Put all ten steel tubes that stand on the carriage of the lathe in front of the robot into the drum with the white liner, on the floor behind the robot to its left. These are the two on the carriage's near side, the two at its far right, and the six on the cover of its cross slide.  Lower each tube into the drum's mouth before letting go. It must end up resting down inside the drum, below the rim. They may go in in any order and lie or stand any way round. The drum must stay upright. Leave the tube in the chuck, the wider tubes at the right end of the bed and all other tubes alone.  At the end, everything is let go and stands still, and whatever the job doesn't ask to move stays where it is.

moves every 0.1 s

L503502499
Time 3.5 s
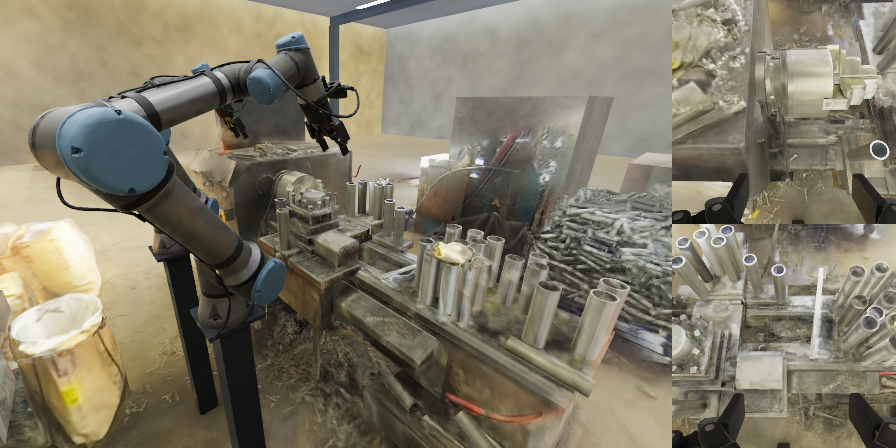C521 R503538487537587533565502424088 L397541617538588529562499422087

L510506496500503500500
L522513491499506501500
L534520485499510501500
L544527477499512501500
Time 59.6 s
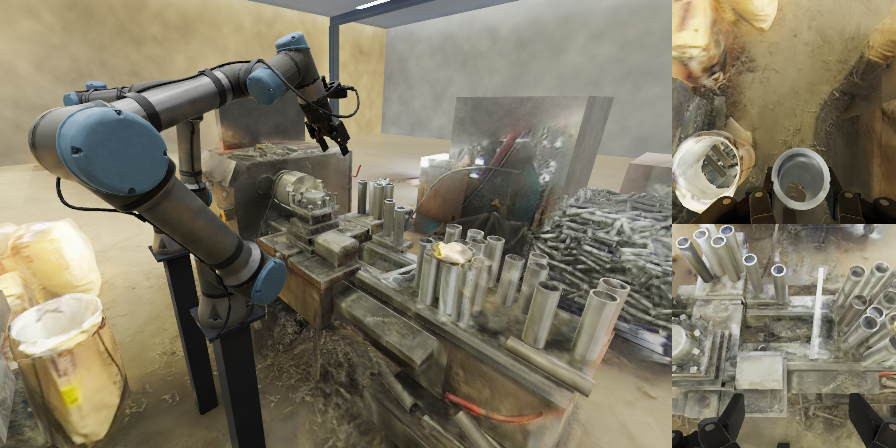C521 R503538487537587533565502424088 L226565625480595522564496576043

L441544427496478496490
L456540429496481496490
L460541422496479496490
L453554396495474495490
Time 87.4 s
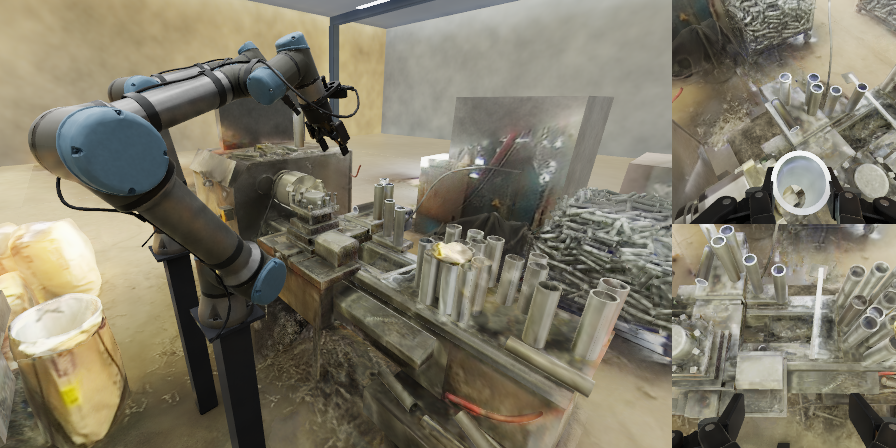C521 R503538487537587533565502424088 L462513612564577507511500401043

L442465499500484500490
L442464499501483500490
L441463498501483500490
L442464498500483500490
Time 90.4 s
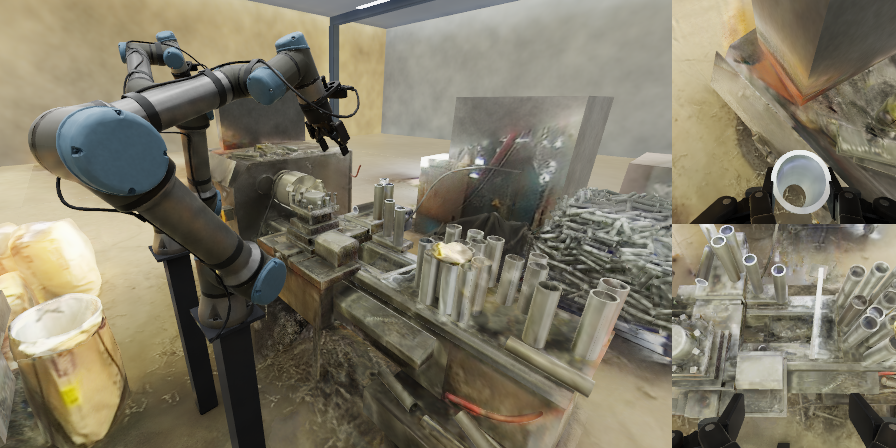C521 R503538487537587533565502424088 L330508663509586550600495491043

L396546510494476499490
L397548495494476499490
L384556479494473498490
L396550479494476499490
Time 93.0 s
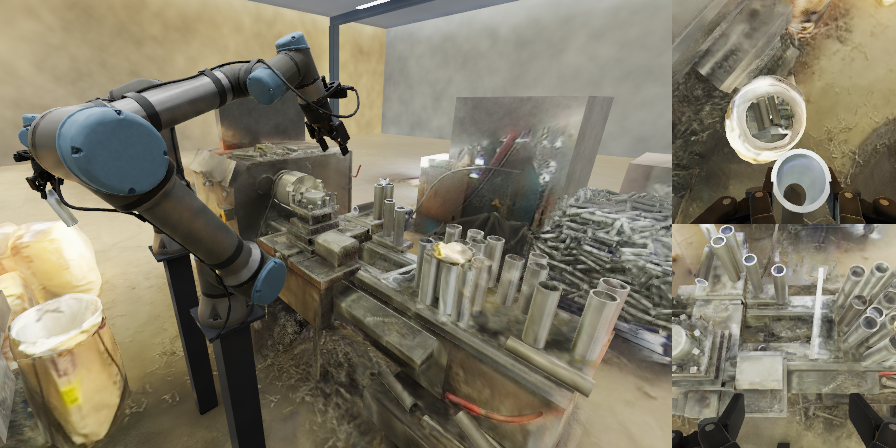C521 R503538487537587533565502424088 L200595568483598503517500598043

L475528492500499500490
L462545487500498500490
L453561484500497500490
L449577480500496500490
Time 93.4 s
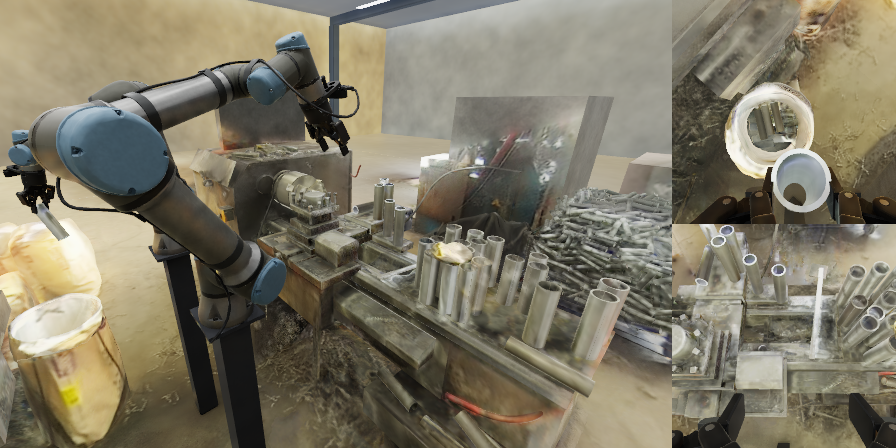C521 R503538487537587533565502424088 L185613563483598502515500599043

L449592477500496500490
L453606475500495500490
L460617475500496500490
L470625475500495499490
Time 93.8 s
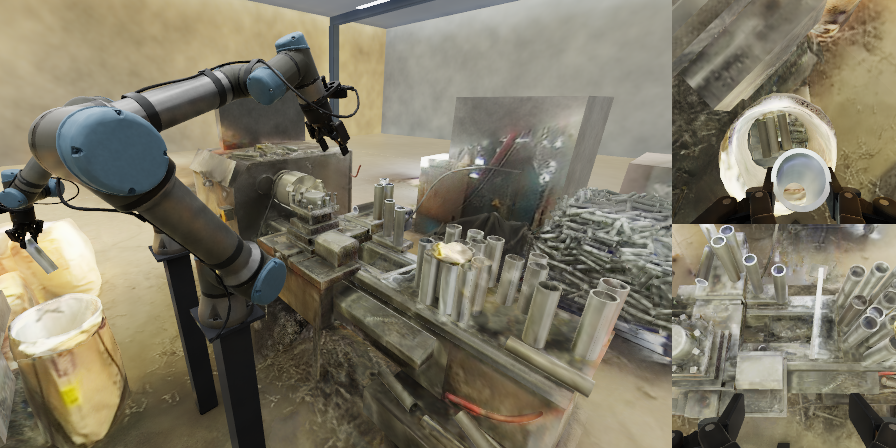C521 R503538487537587533565502424088 L169652555482598501510500600043

L482629475500496499490
L495629478500495500490
L507626481500496500490
L517619485501496500490
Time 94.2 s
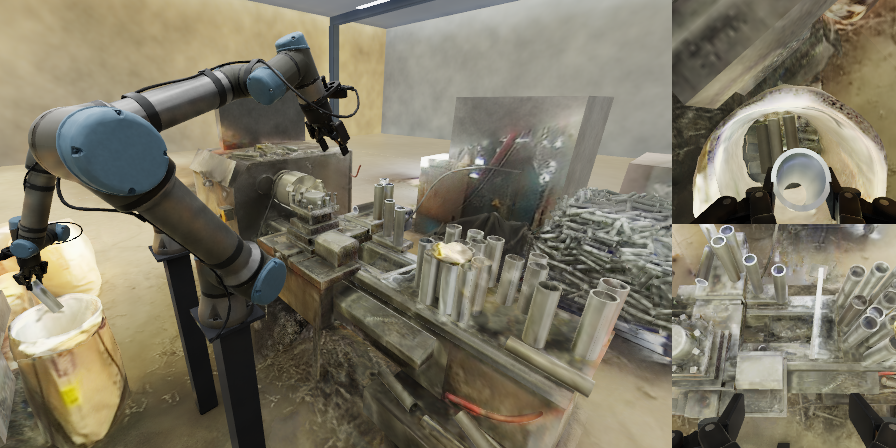C521 R503538487537587533565502424088 L167699547483598500504500600043

L523608487501496499490
L527593491500497500490
L527575494500497500490
L524555496
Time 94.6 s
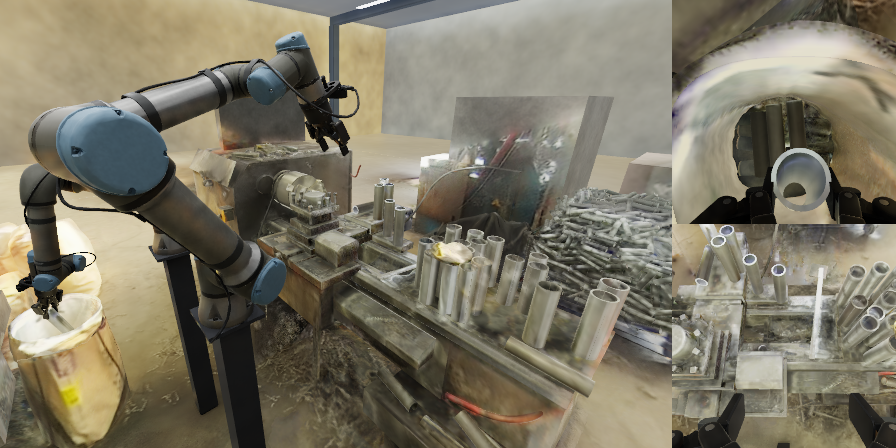C521 R503538487537587533565502424088 L176731544483598500500500600043

L515534498
L506515500
L501504500
hold
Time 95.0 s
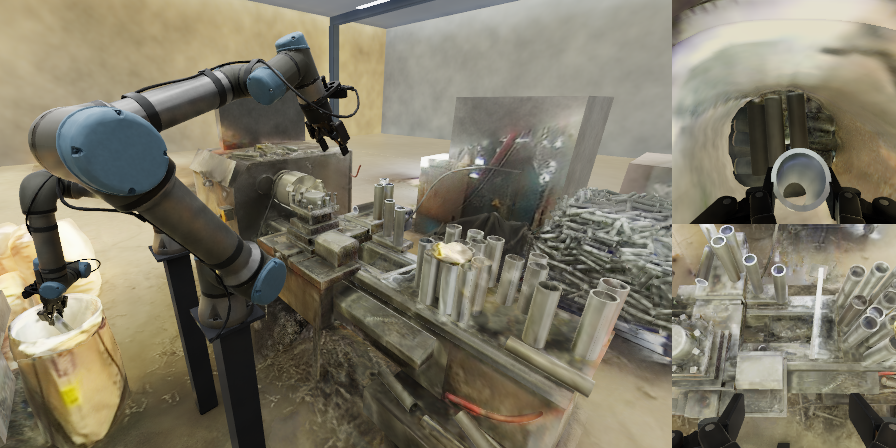C521 R503538487537587533565502424088 L179737544483598500500500600043

hold
hold
L500499500500499500521
L500497500500499500521
L500485500500500500521
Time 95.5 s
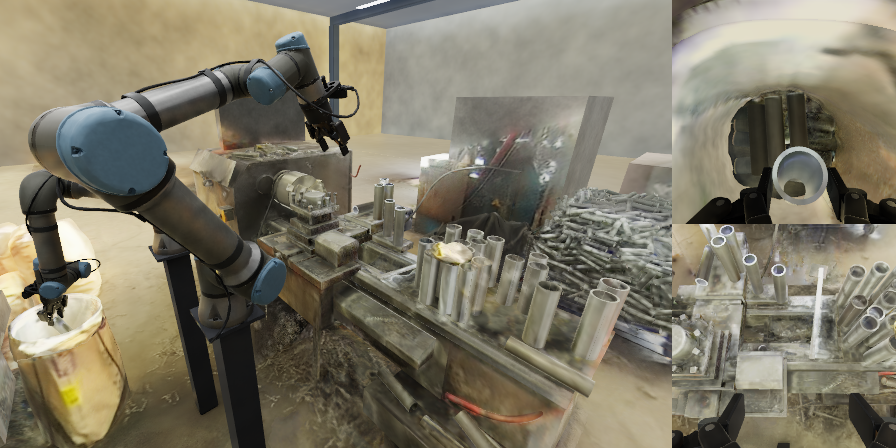C521 R503538487537587533565502424088 L179737544483598500499500600056

L500473500500500500513
L500454500500502500500
L501443501500502500500
L503435506500507500500
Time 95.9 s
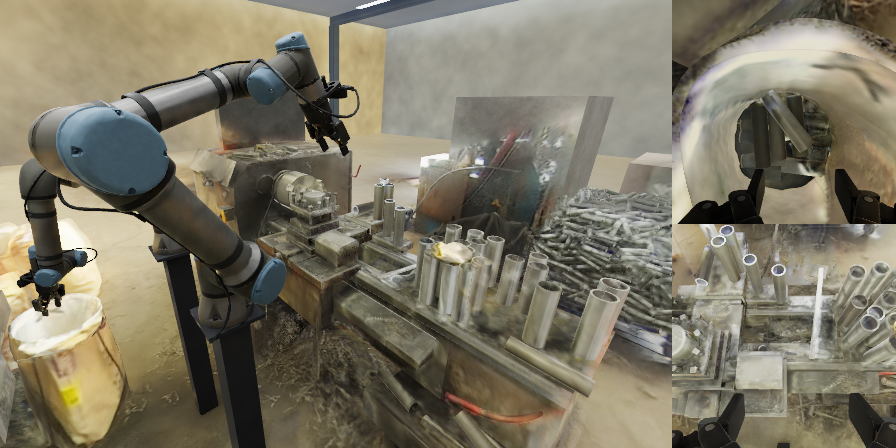C521 R503538487537587533565502424088 L179720544483598501502500600064

L505436511500509500500
L509438520500512500500
L512439525500512500500
L515443531500512500500
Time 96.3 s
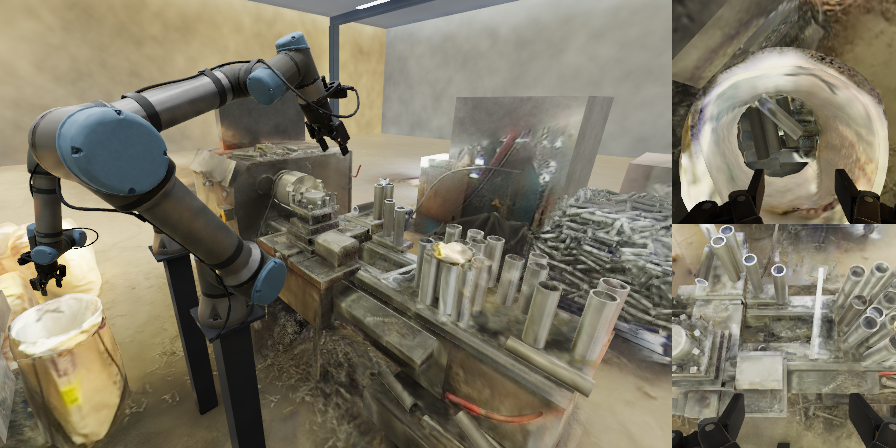C521 R503538487537587533565502424088 L183698551483598503516500599064

L517445533500512500500
L520448537500512500500
L522450538500512500500
L525452540500513500500
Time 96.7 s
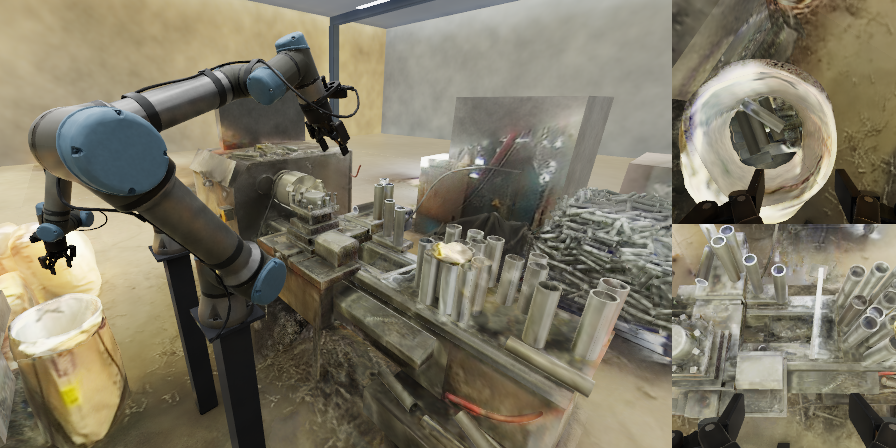C521 R503538487537587533565502424088 L190679564484598506530500595064

L527454540500513500500
L529455541500513500500
L530457541500513500500
L532459542500513500500
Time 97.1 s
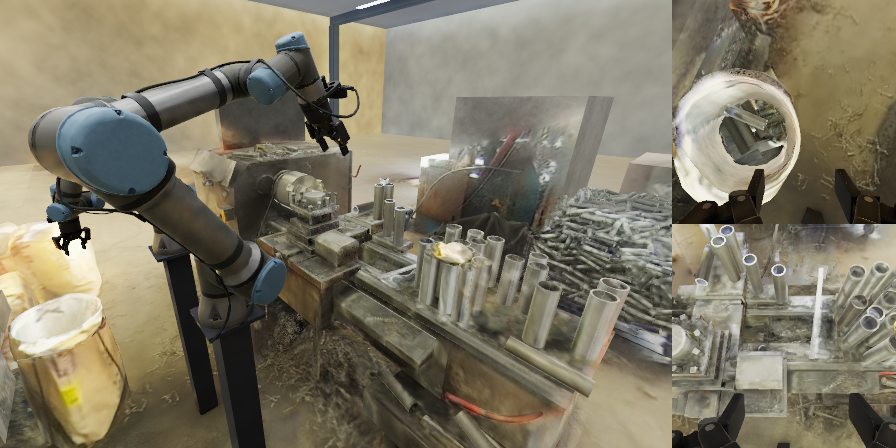C521 R503538487537587533565502424088 L199665577485598508544500590064

L534460541500514500500
L536461540500514500500
L537461539500514500500
L539462539500514500500
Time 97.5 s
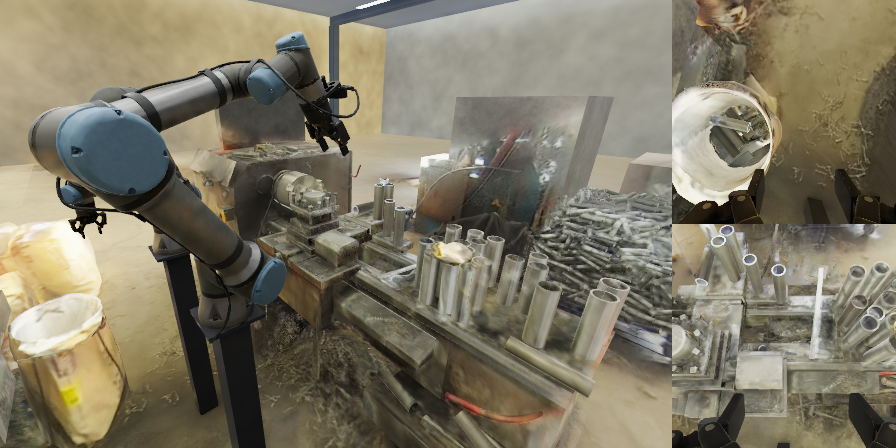C521 R503538487537587533565502424088 L213649593486598511560500580064

L540462538500514500500
L542463537500514500500
L543463536500514500500
L545464534500515500500
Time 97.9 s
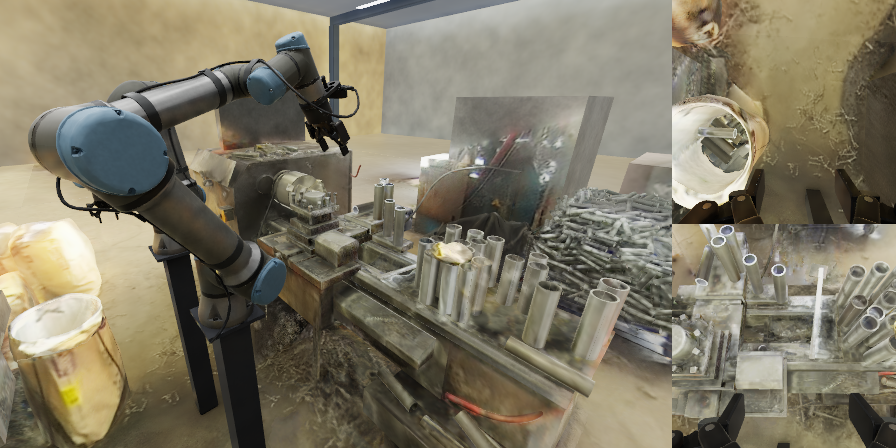C521 R503538487537587533565502424088 L228635607488598513574500568064

L546464533500515500500
L547465531500515500500
L548465530500515500500
L549465527500516500500
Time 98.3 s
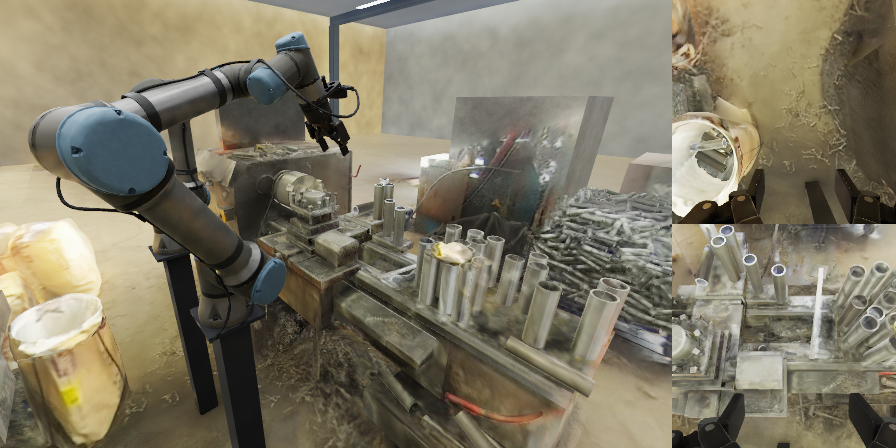C521 R503538487537587533565502424088 L245622618491598515585500552064

L550465526501516501500
L551465525502516501500
L552465524503516502500
L553466521504516501500
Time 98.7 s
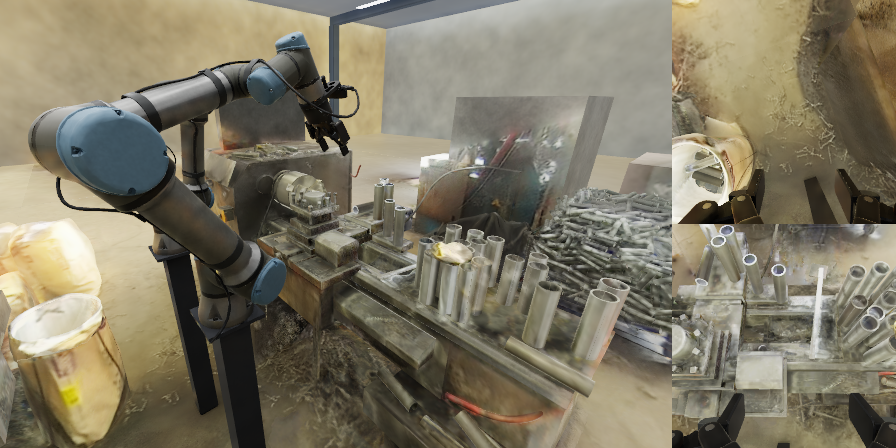C521 R503538487537587533565502424088 L264609627493598519594500534064

L553465520505516502500
L554466518506516501500
L555465516507517501500
L555466513508517501500
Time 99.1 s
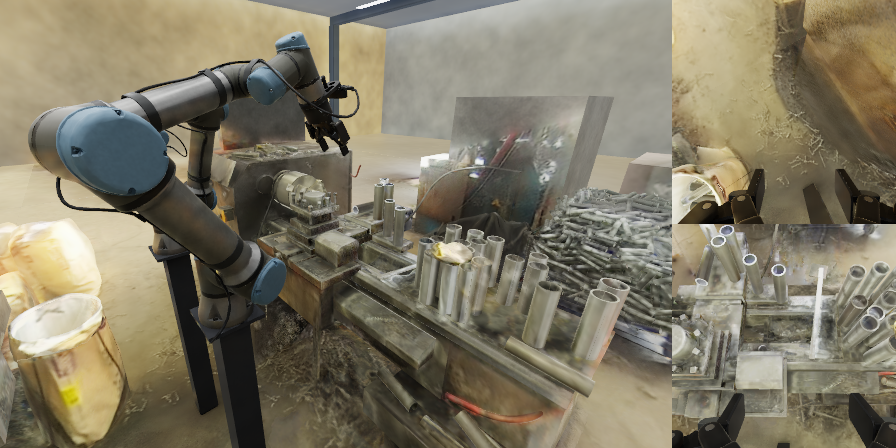C521 R503538487537587533565502424088 L283596633496596528599500514064

L556465512508517501500
L556465511509517501500
L557466509509517500500
L556465507509518499500
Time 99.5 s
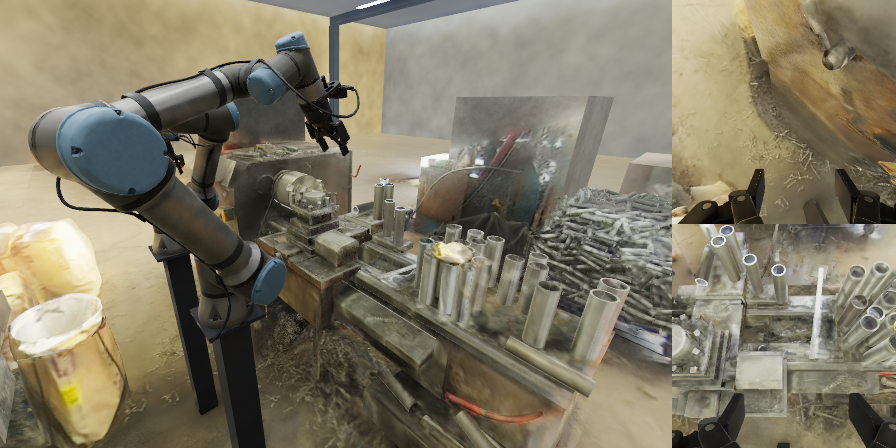C521 R503538487537587533565502424088 L304584637503592539600500492064

L557465505509518499500
L557465503509518498500
L558465501510518498500
L557465499509518497500
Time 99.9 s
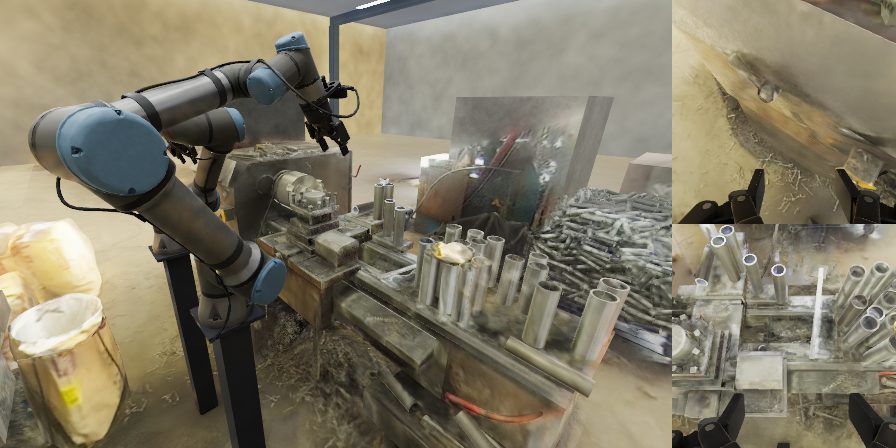C521 R503538487537587533565502424088 L324571638516587547595500469064

L557465498509518497500
L557465496508518496500
L558465495508519496500
L557465494507519496500
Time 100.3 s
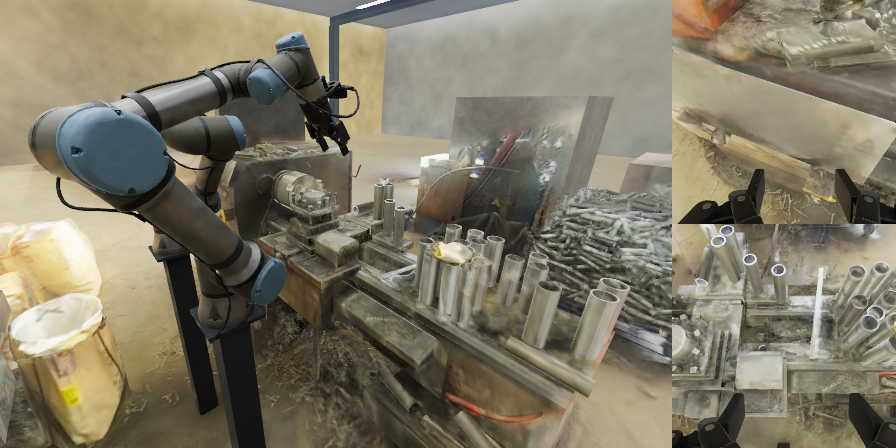C521 R503538487537587533565502424088 L343560637529581551587499451064

L557465494507519496500
L557465493506519496500
L558465492505520496500
L557466492504520496500
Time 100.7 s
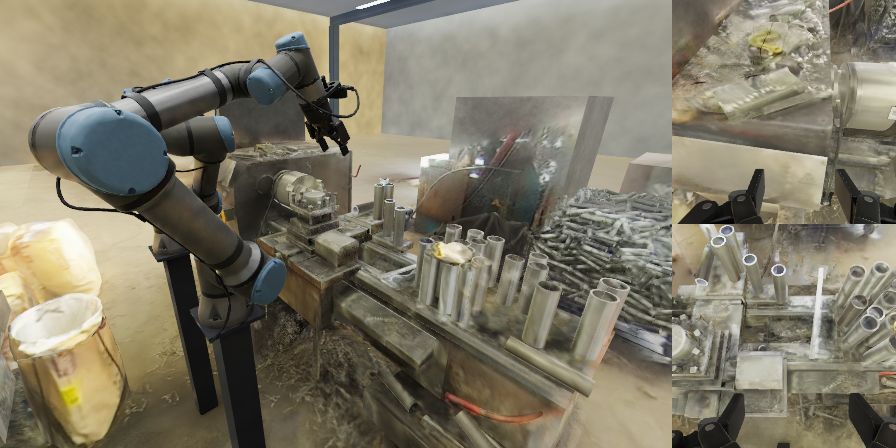C521 R503538487537587533565502424088 L366545634547575547570500429064

L557466493503520496500
L557466494502520496500
L557466494501520497500
L548472495501517498500
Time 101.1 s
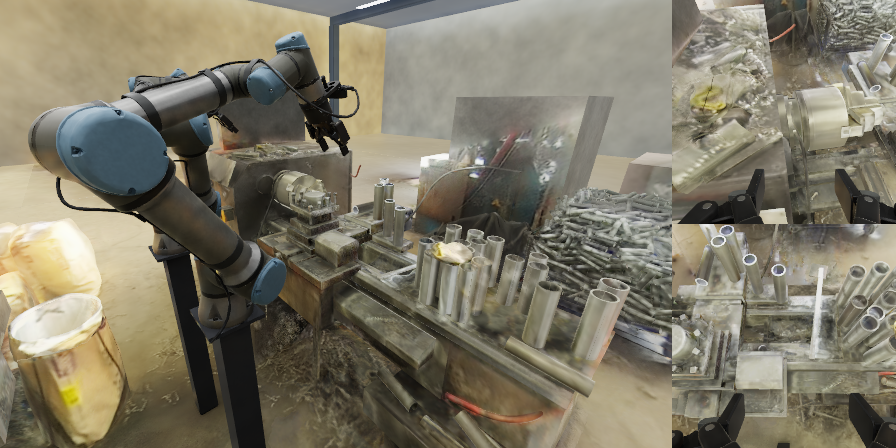C521 R503538487537587533565502424088 L387533632561571535550500413064

L539477496501514499500
L521488498500507500500
L509495499
hold
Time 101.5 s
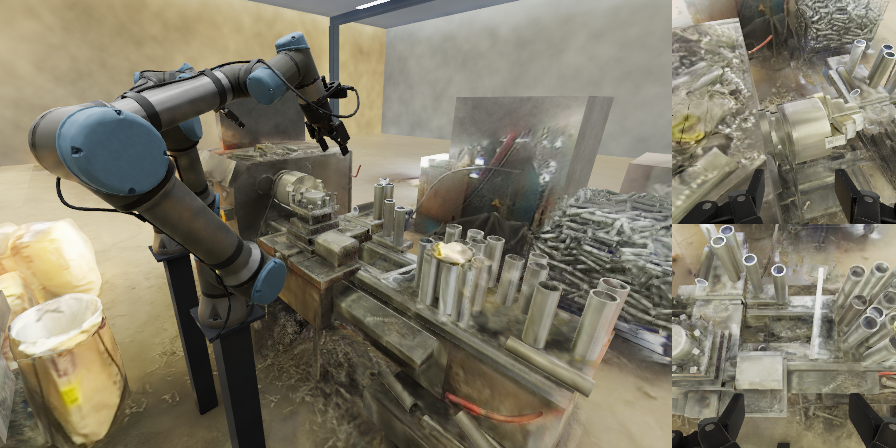C521 R503538487537587533565502424088 L394528631564571530542500409064

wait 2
L501500501
L504500505498501501500
L508501512495501502500
L515503520492501504500
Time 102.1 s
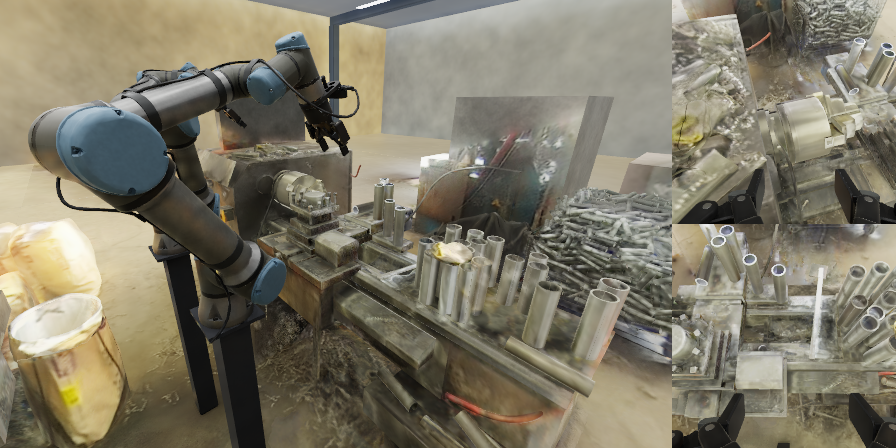C521 R503538487537587533565502424088 L396529634563573526541497409064

L522506528490500505500
L533510535489500507500
L544516540488499508500
L559523543489499509500
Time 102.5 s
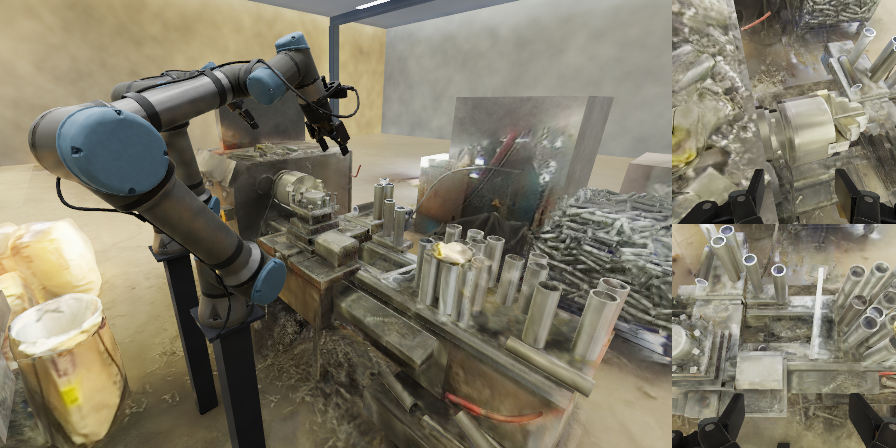C521 R503538487537587533565502424088 L409533647556581516542488410064

L574532544490498510500
L591541540491497511500
L607551532493496512500
L621560521495496512500
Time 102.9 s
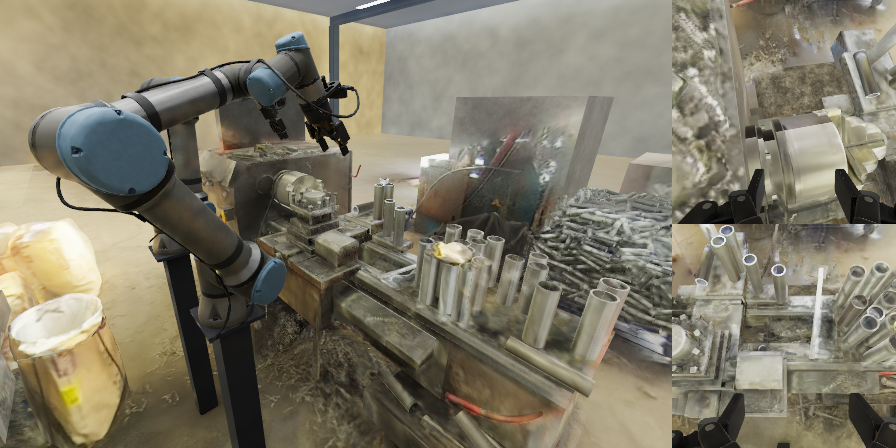C521 R503538487537587533565502424088 L443548661543590509548486413064

L630569506498496511500
L635575490500495509500
L586550488501496505500
L585552478501496505500
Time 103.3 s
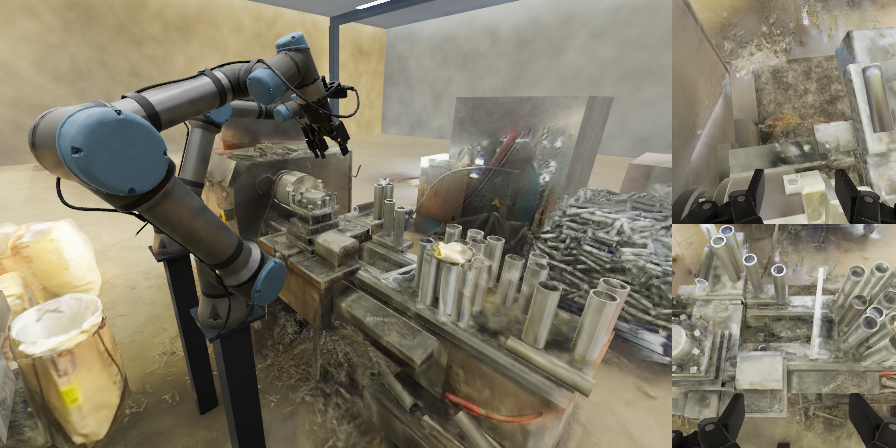C521 R503538487537587533565502424088 L484571659533594511554491416064

L591559466502496504500
L581552467502497504500
L570550463503497503500
L572553455503497502500
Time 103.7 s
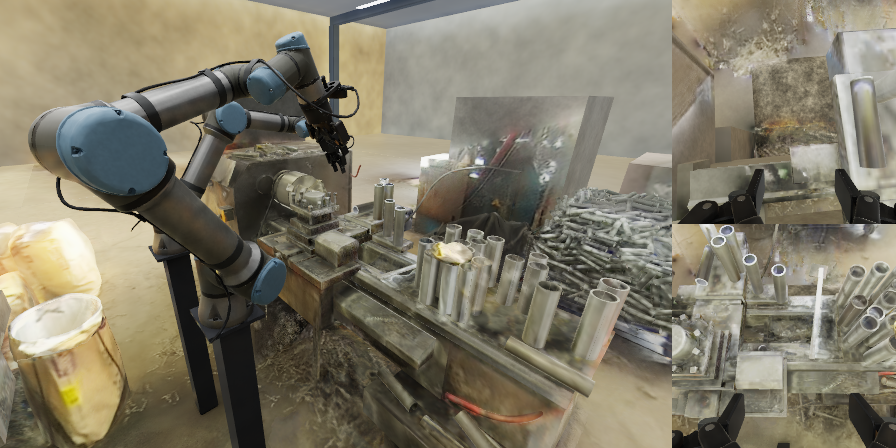C521 R503538487537587533565502424088 L513590646529595515557496418064

L589568438504496502500
L568558444504497501500
L548544455503497500500
L528527471
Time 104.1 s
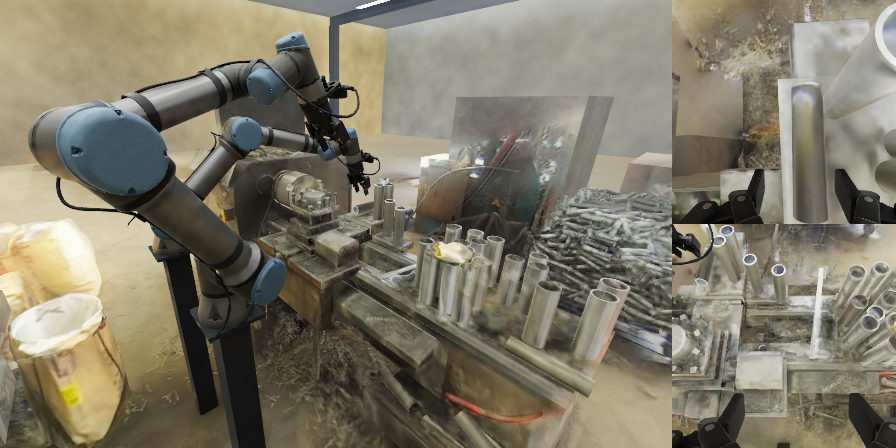C521 R503538487537587533565502424088 L537609627527594520561500420064

L512512487
L503503497
hold
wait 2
L501507501
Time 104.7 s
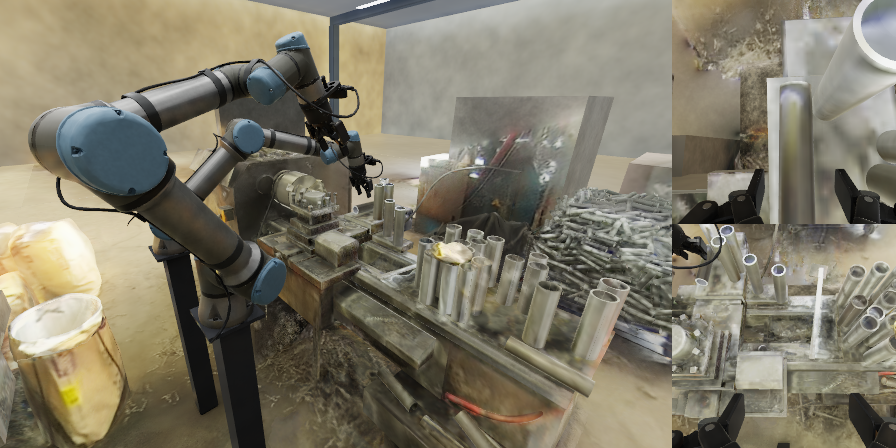C521 R503538487537587533565502424088 L539611625527594520561500421064

L503513502
L503516502
L503515502
L502512502
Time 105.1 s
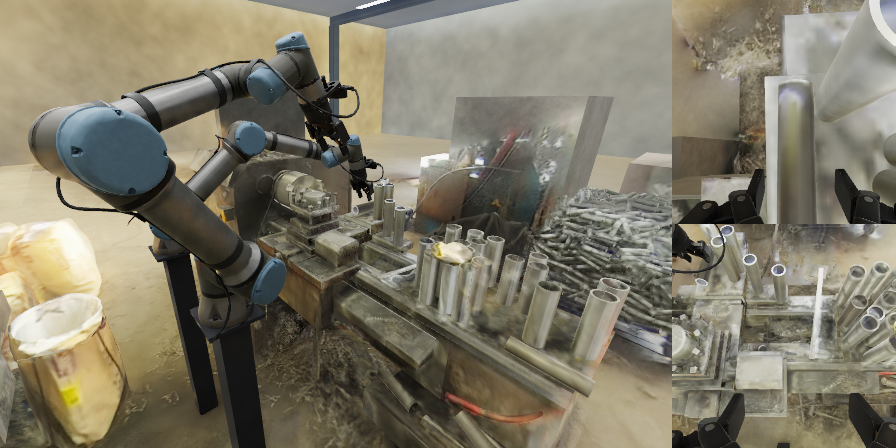C521 R503538487537587533565502424088 L540616626527594520561500421064

L502513502
L501509502
L501510502
L501508502
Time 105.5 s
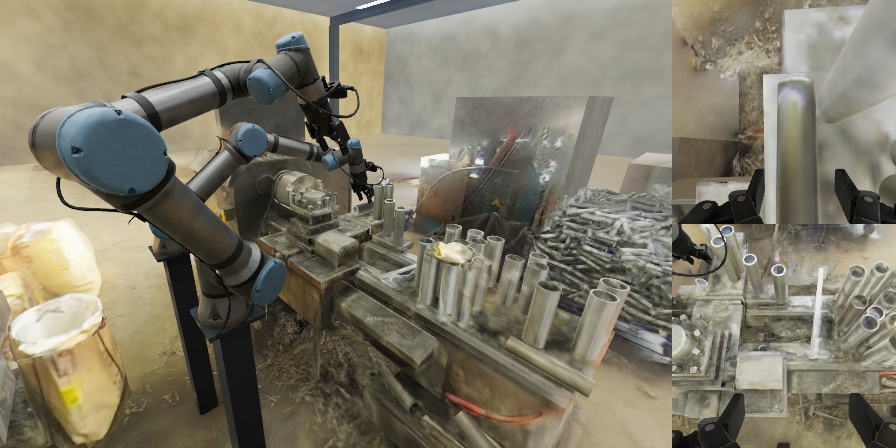C521 R503538487537587533565502424088 L540620626527594521561500421064

L501510502
L501507502
L501507502
L501506501
